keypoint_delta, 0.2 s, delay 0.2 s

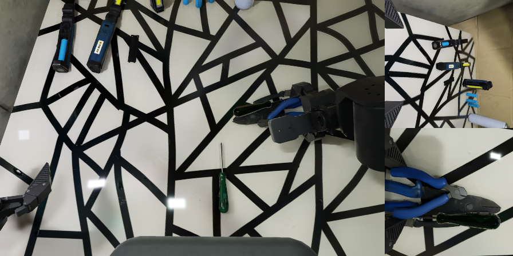R 259 832 256, -1 96 27, -27 -26 93, 82. L -336 674 124, 21 56 80, 96 1 -26, 108. Camera 846, -1 97 25, 100 1 0

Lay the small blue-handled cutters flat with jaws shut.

R500490500489488537511510462
